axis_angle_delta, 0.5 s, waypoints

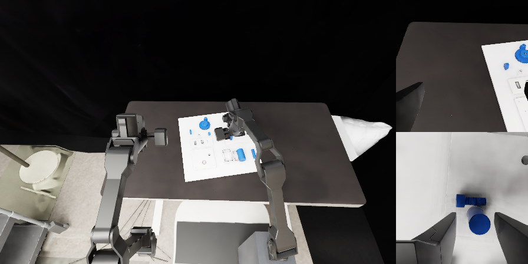R 504 -104 51, 25 7 -97, 27 -96 0, 32. L 353 252 299, 78 0 -62, 2 -100 1, 86. Camera -95 24 945, 57 4 -82, 3 -100 -3

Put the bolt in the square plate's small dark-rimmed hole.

right position: 0.0 0.0 -0.7; rotation: -0.54 -0.67 -0.50 0.4; gripper: 0.5
left position: 0.0 0.0 0.0; rotation: 0.88 -0.44 -0.16 0.1
